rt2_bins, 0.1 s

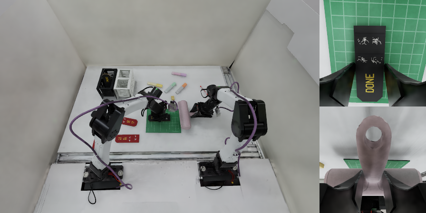R 309 -210 57, -1 34 -94, -100 -1 0, 29. L 319 -9 24, -1 -54 -84, -100 1 1, 49. Camera -110 19 852, 52 -3 -85, -4 -100 0

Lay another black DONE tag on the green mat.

0 128 128 128 128 128 128 255 128 128 128 128 128 128 144
